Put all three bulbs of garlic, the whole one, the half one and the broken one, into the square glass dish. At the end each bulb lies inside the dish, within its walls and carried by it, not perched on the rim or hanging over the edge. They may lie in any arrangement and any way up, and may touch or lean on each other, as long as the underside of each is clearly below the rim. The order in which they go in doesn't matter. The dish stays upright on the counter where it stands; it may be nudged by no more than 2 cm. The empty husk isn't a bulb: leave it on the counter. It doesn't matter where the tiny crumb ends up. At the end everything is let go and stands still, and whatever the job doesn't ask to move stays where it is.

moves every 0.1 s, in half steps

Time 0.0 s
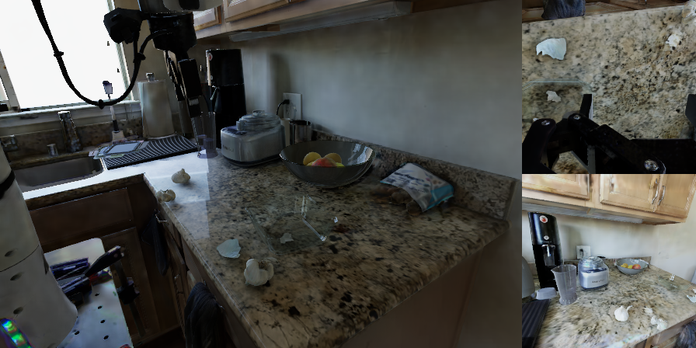C521 R462524397500597525457477587087e368442308

R486516518498496500484
R473532535494494499484
R451556564492490498487
R436574587490488498500
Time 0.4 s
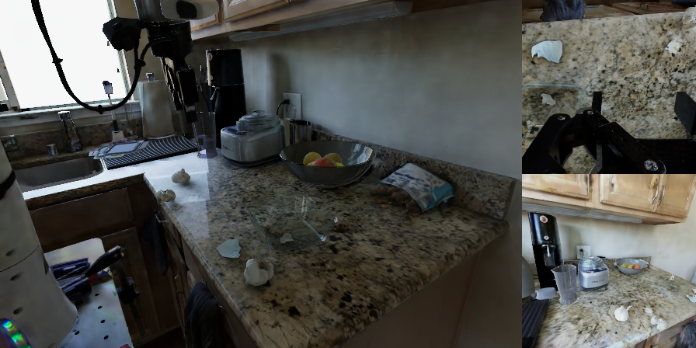C521 R458529401499597522453480586071e370441309

R423590605488486498500
R417600612486484499500
R414606616486484499500
R416608616485484501500
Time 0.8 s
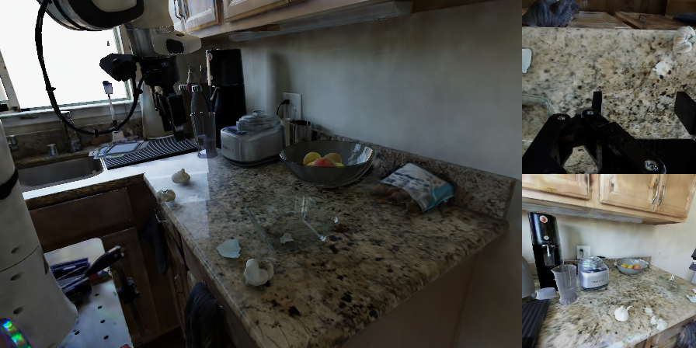C521 R446543416501599515445488582071e379435317

R418610619485486501500
R419610623485486503500
R421612623485484503500
R425616622483484503500
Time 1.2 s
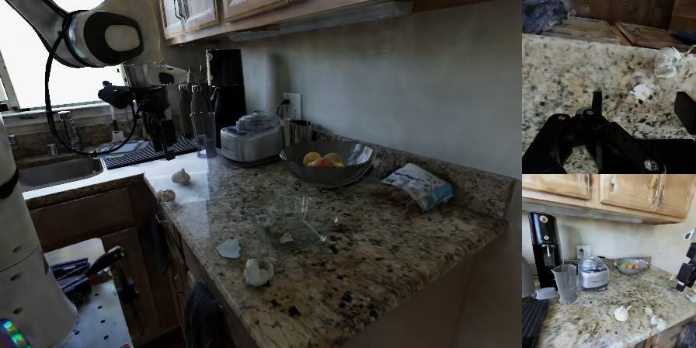C521 R434558430501600507437495578071e391430335

R436612608485486501500
R448606598487488504500
R465586577491494504500
R478570563495498505500
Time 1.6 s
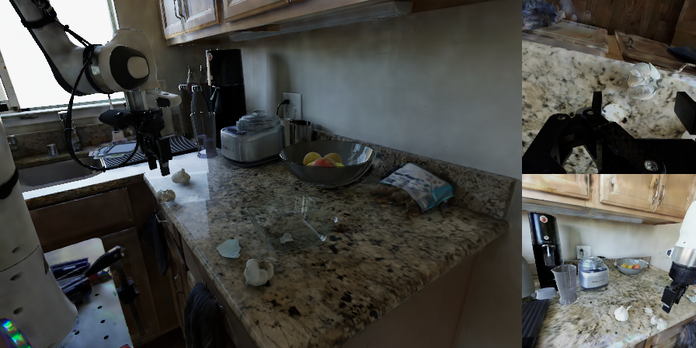C521 R425573441501600500432501573071e405431353

R489542545
R496520530
R502504521
R505496515
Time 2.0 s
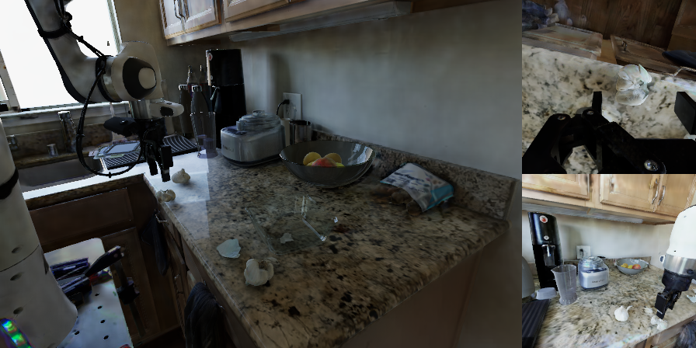C521 R424578445499600499431500573071e412433359

R506494511
R504496509
R503496505
R502498502
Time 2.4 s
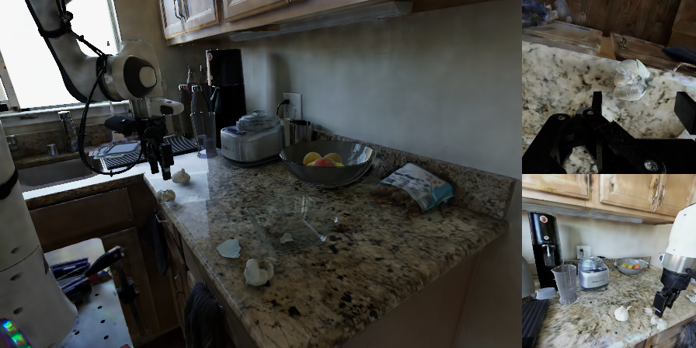C521 R424577446500600500432500573071e412433359

hold
hold
hold
hold
R500522498500494500500
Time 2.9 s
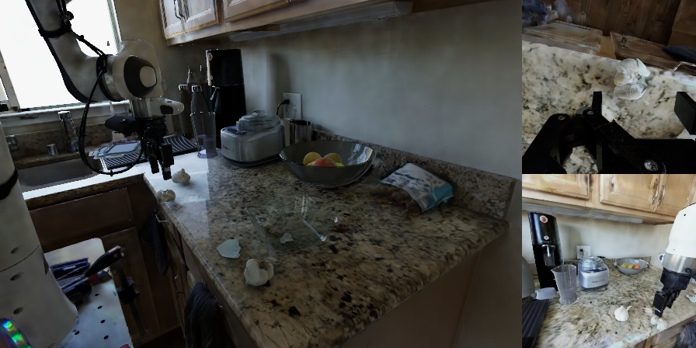C521 R424577446500600500432500573071e412434360

R501542496500490500500
R501564496500488500500
R499580496500488502500
R501580496500492502500
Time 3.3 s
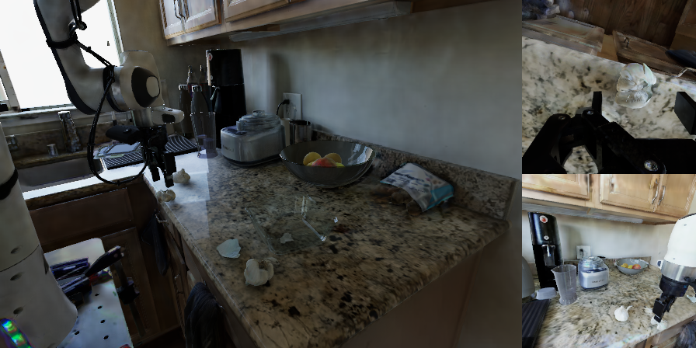C521 R425584445501600500428501569071e417436364

R498574498
R496558501
R495542505
R497524507
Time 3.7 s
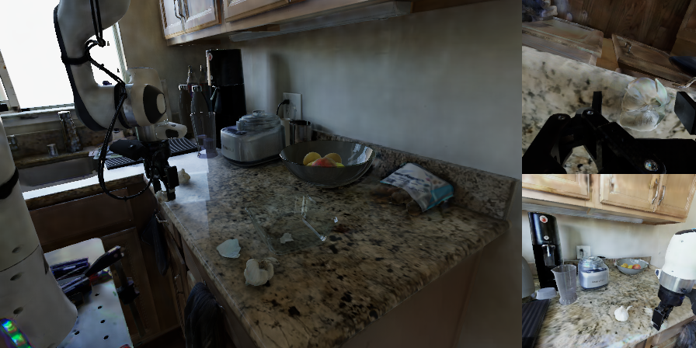C521 R424593445500600499427500568071e423440370

R499512506
R499504504
hold
R500502502500500498460
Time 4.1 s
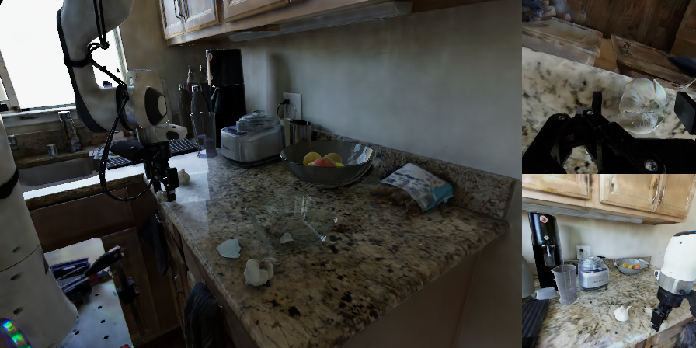C521 R424594445500600499427500568070e424440371

R502502500500500498460
R500502500500500498460
R500500500500500500460
R500500500500500500460
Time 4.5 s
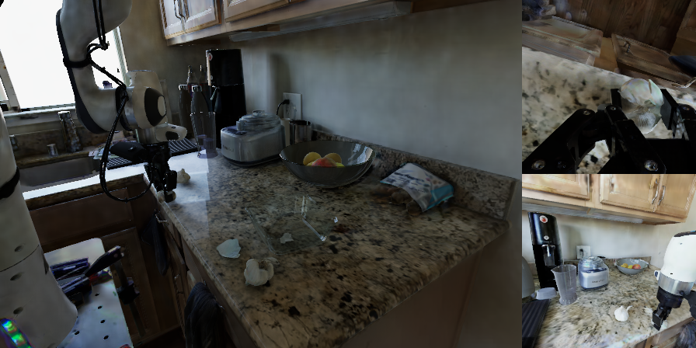C521 R424594445500600500427500568040e423440371

R502500498500500500460
R500468498500500500460
R500438498500500500460
R521394488500504500490
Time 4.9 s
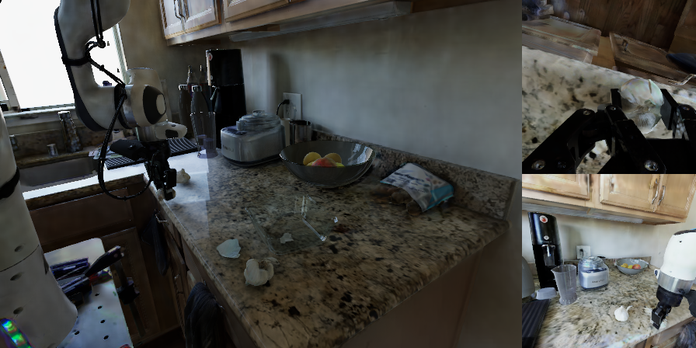C521 R424591447499600500428499569040e421439369

R540358473498506500490
R589364442498510498490
R626384417499512496490
R651428395497514495490
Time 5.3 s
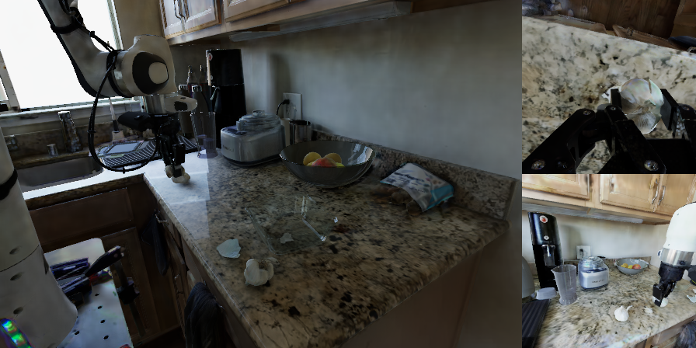C521 R436573444500600502433499574040e412433357

R661464383496516499490
R661488385496516501490
R658498390497516504490
R653500395497514504490
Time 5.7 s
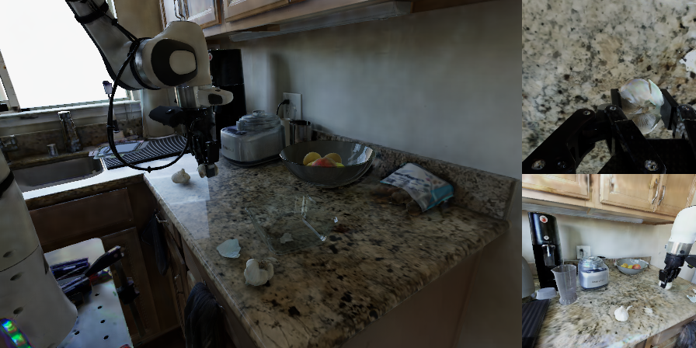C521 R463570429502600501442500581040e412431351

R652500401497514504490
R652502407497514504490
R657502414497514506490
R661506417497514506490
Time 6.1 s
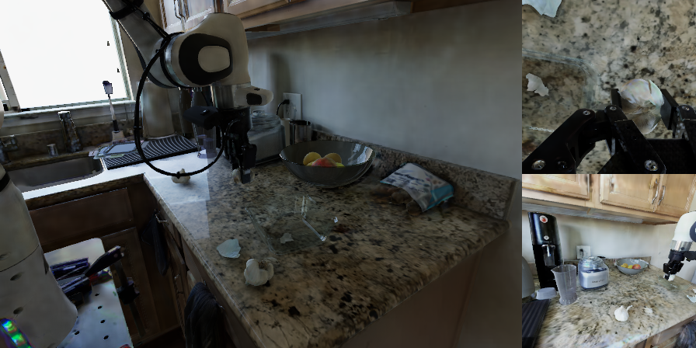C521 R487569415503600501451501587040e418432350

R662508420497514506490
R648514429499510506490
R633520436498508508490
R594534455498504508490
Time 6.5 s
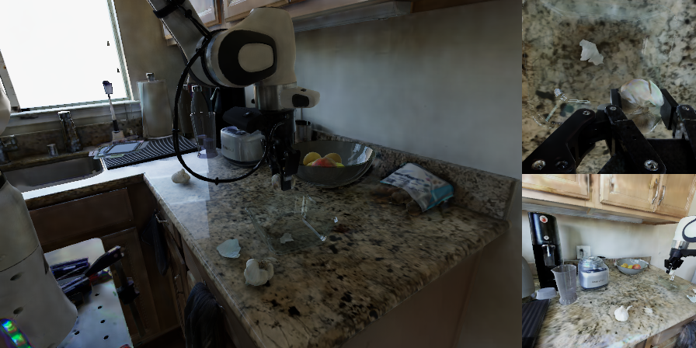C521 R509570403503600501459500591040e428434350

R563546471497502507490
R531540488497498506490
R513528498499496506490
R506512501
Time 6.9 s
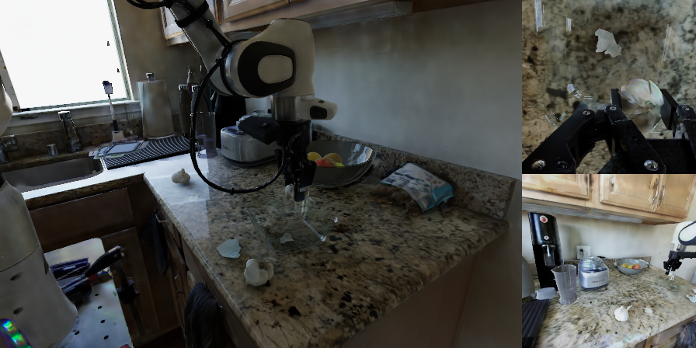C521 R514575401501600500461501592040e435437352

R506504499
R504500499
hold
R501502496
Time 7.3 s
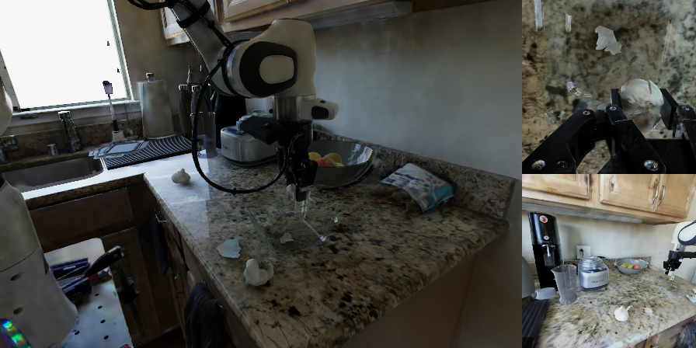C521 R515575401501600500460500592040e435437352

R498502498
hold
hold
hold
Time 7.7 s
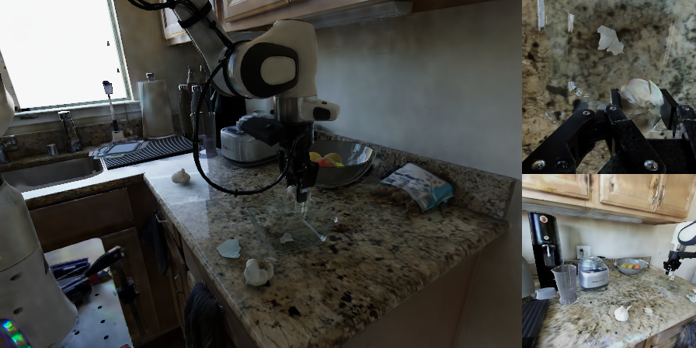C521 R515575401500600500459500591040e436437351

hold
hold
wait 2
R502520500
R506540499500498500490
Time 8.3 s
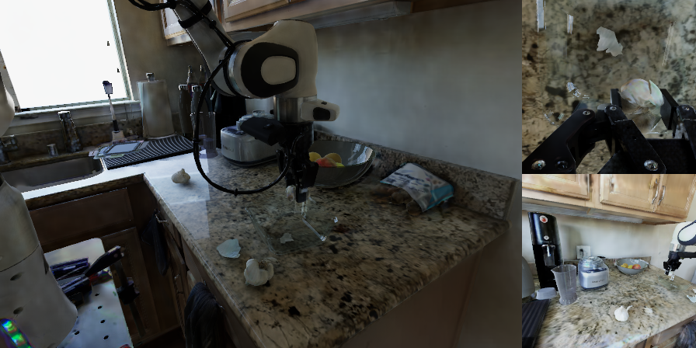C521 R515576401499600500459500591040e437438352

R506562501
R510578502
R512578500
R512570500
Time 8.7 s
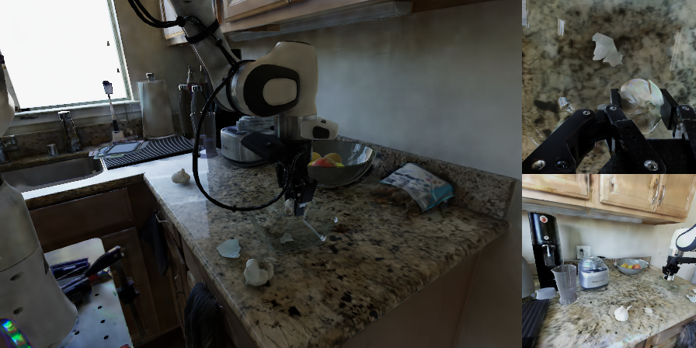C521 R514586401497600500459499591040e442441354

R515554499
R515538499499498494490
R515522499499500494490
R513510498499500494490
